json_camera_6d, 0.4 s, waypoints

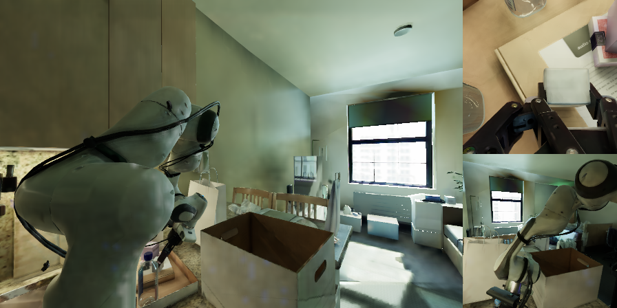R -319 480 826, -56 83 -2, 1 2 100, 44. Camera 541, -1 -100 1
{"arm": {"position": [-0.319, 0.480, 0.826], "rotation": [-0.829, -0.558, 0.019, 0.006, 0.024, 1.000], "gripper": 0.044}}

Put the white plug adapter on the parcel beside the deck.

{"arm": {"position": [-0.324, 0.490, 0.835], "rotation": [-0.822, -0.570, 0.015, 0.008, 0.015, 1.000], "gripper": 0.004}}
